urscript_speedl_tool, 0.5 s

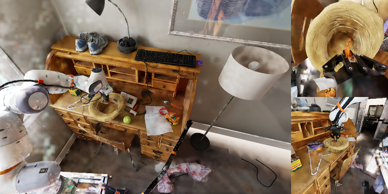R -313 904 739, 1 100 0, -5 0 100, 19. Camera 1028, 0 75 66, 100 0 0

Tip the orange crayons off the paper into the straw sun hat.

speedl(in_tool([0.001, -0.002, 0.079, 0.00, 0.00, 0.00]), a=5)
rq_move(255)
